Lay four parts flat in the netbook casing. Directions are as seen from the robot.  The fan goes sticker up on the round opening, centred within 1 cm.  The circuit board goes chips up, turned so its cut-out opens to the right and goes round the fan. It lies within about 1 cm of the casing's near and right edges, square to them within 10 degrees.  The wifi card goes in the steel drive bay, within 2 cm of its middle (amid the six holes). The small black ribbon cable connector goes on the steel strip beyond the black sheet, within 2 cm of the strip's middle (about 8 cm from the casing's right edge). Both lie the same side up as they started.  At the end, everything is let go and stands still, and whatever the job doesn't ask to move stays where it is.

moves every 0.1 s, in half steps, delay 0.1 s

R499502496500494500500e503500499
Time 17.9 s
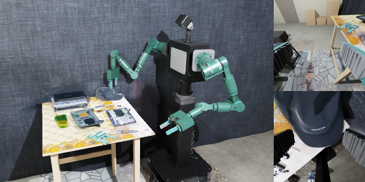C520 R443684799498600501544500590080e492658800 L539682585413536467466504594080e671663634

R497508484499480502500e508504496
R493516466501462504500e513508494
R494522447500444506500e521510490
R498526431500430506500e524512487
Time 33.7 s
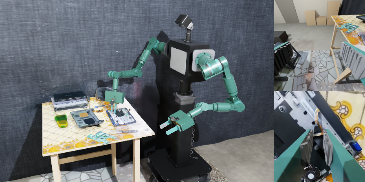C520 R451708703491597476406500534017e501645774 L539682585413536467466504594080e671663634

R500500500500498500509
R498500499500500500505
hold
hold
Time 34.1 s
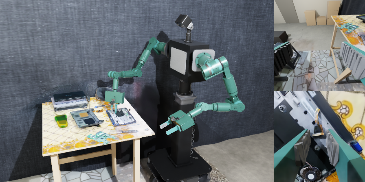C520 R451708703491597476406500533026e501645774 L539682585413536467466504594080e671663634

hold
R501488503
R501476503500498500500
R504466506498490499509
R509460512497482501509
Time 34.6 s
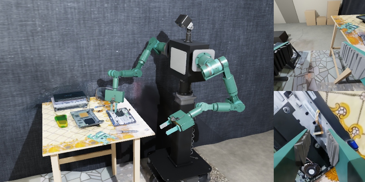C520 R451705703492597476405500532029e500645775 L539682585413536467466504594080e671663634

R515458518497476501518
R518460520496472501515e478510530
R518462521496470501521e476508532
R517462523496470501514
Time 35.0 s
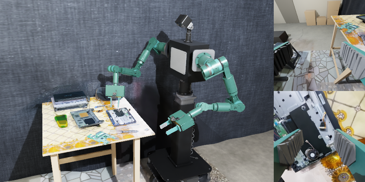C520 R454695706496596471401500513054e497647779 L539682585413536467466504594080e671663634

R514468520496476499516
R511474517498480499509
R505486508500488500500
R501496503
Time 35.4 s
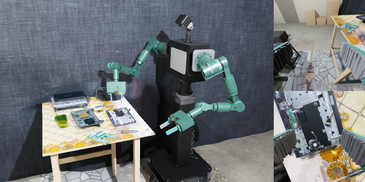C520 R457690710501595469400500496073e494647782 L539682585413536467466504594080e671663634

hold
hold
L493506502e491506501
L471518511503498497500e467524503
L440532519507496494500e433544503
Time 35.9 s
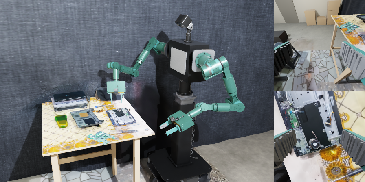C520 R457689710502595469400500495073e494647783 L538683585413537466465504594080e668665634

L411536529509496493500e400556506
L388528538509498493500e376558508
L375514546507498494500e356552509
L368498548505496493500e347540510
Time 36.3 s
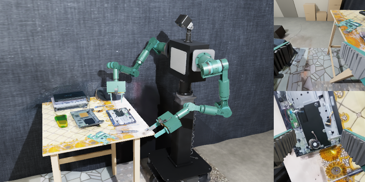C520 R457689710502595469400500495073e494647783 L519690592417544466463500593080e647675635

L370478546501496492500e343526509
L383460540498496495500e354510509
L402452535497496497500e376498508
L429456525e404494506
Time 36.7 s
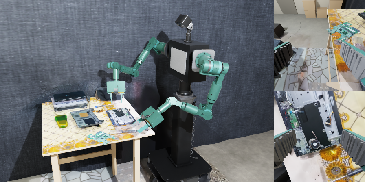C520 R457689710501595469400500495073e494647783 L492685602421549464460502591080e617680637

L458468515498498499500e442494502
L483486505e476496502
L496498501
hold
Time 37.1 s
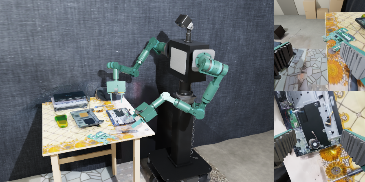C520 R457689710501595469400500495073e494647783 L486681604421549463459503591080e606679638

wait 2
L497502503e496500501
L483506511503500499500e487498500
L466514524504502499500e473496499
L449518535504504499500e464492500
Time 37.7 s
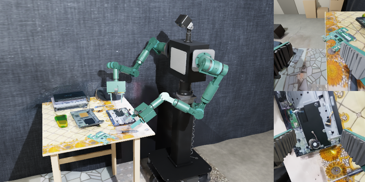C520 R457689710501595469400500495073e494647783 L484683605422550463459503591080e604678638

L440526542503504497500e452490502
L430526547506504496500e442486500
L422528550506504496500e434482499
L418528551503504497500e430476500
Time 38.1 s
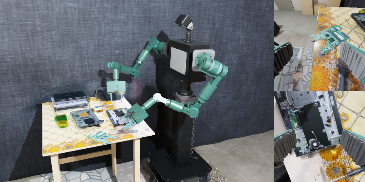C520 R457689710501595469400500495073e494647783 L471689614422553467461500592080e594676638

L420528550504502495500e429472502
L422528544504500495500e425466500
L424524538502500494500e425462500
L430522528500498494500e427458501
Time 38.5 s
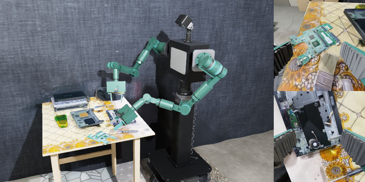C520 R457689710501595469400500495073e494647783 L455696623424557469462499592080e579670638

L434516516499496496500e432456501
L442514507499496496500e435454502
L449510499498494495500e442454502
L457506491497492497500e446454502
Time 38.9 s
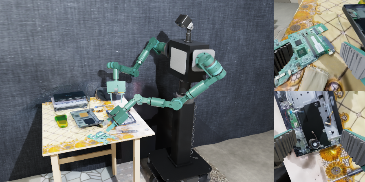C520 R457689710501595469400500495073e494647783 L442701626428561467459501591080e566661638

L465500485498492499500e455458501
L473498482498492499500e463464501
L478496484499494497500e470468502
L483496488499496497500e478476503
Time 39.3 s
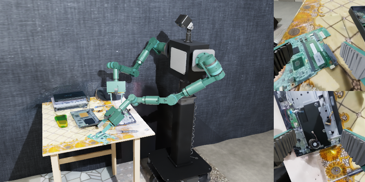C520 R457689710501595469400500495073e494647783 L435702623431562462453503588080e557653638

L490496492e487486502
L497498497e496496499
hold
hold
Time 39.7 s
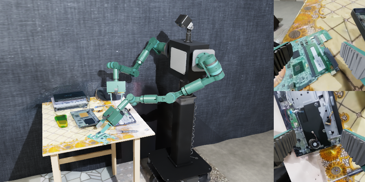C520 R457689710501595469400500495073e494647783 L434701622432562461453503588080e554650639

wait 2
L493516502
L488532504499498502500
L490528503
L492518504
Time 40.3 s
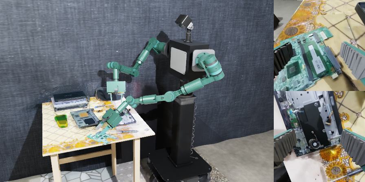C520 R457689710501595469400500495073e494647783 L433706622432562460451503587080e552648640

L496514501
L497512501
L500510500
L500508500
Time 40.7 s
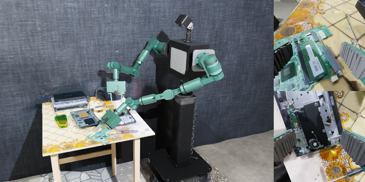C520 R457689710501595469400500495073e494647783 L431707622431560460452504588080e550645641

L500506500
hold
L502504501500500500481
L502502501500500500481
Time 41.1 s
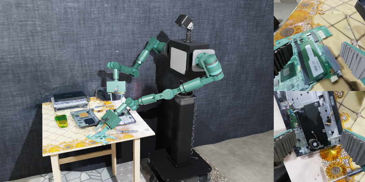C520 R457689710501595469400500495073e494647783 L430707622431560460452504588077e550644642

L502504501501500498488
L502504501501500498494
L500502500500500500494
L502502501500500500494
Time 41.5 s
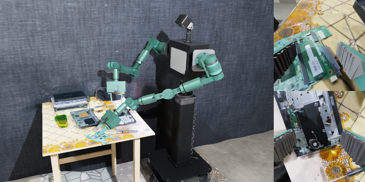C520 R457689710501595469400500495073e494647783 L430707623430560460453504588067e550645641

L502502501500508500504
L501504503500518500500
L502506501502524501500
L502504501503530499500
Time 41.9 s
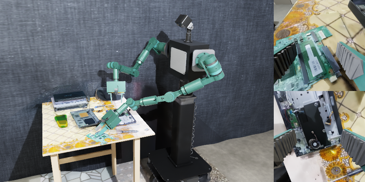C520 R457689710501595469400500495073e494647783 L430707624427560467461504592066e553649638

L504506501503532499500
L502504501502530501500e524526445
L502504501500530500500e518516445
L503506499501532498500
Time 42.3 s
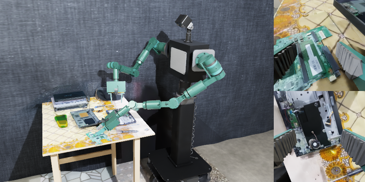C520 R457689710501595469400500495073e494647783 L429707625421559488487503599065e559656627

L502504501501526498500
L503504499502520501500
L503504499500512500500
L503504497
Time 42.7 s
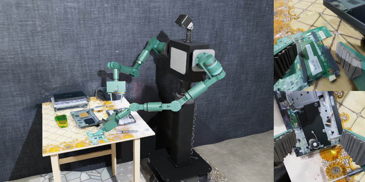C520 R457689710501595469400500495073e494647783 L429707625419559500502503600065e561657621

L503504499501500498514
L503504499501500498508
hold
hold
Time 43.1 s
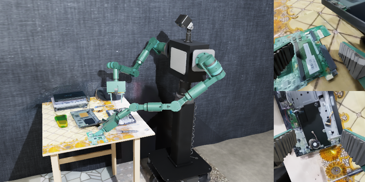C520 R457689710501595469400500495073e494647783 L430707625420560501504504600075e561657620

hold
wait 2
L503488499
L503476499
L503474499499490497500
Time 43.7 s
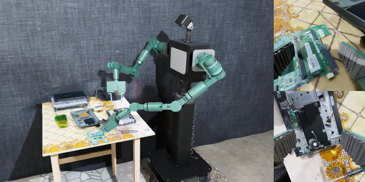C520 R457689710501595469400500495073e494647783 L431707625421561500503503600073e561657620

L502474501500484494500
L503482503500478489500
L503488499502470488500
L504492501500468487500
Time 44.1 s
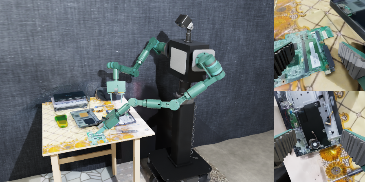C520 R457689710501595469400500495073e494647783 L432704624426566490488502599073e558655624

L506492502500468487500
L503490503500472487500
L501490503500476489500
L499490502499488496500
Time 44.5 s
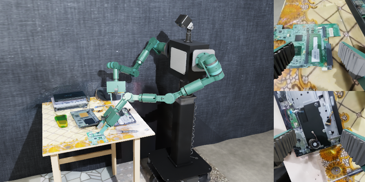C520 R457689710501595469400500495073e494647783 L433704624437573474465503594073e551648632

L497494503
hold
hold
hold
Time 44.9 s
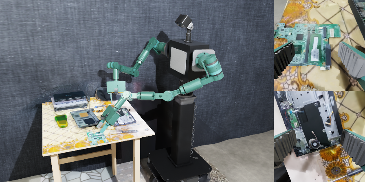C520 R457689710501595469400500495073e494647783 L433703624439574472462503592073e550645634

hold
L498508499498504506500
L496518499497506509500
L498522499497504508500
L498522499498504506500
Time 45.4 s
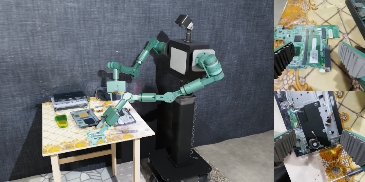C520 R457689710501595469400500495073e494647783 L433704624435571473464503593073e551647634

L498516499
L501512498
L500508500
L500506500
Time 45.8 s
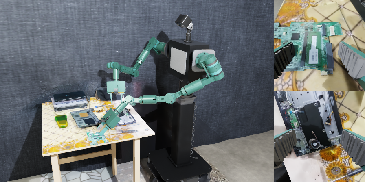C520 R457689710501595469400500495073e494647783 L432707624433569473465503594073e552649633

hold
hold
L499500502500498500467
L500500500500498500467
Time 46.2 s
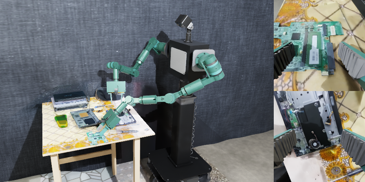C520 R457689710501595469400500495073e494647783 L432708623433569472465504594069e552649633

L499500502502500501476e501502492
L500502500500500500484
L503502499500500500484
L500500500500500500484
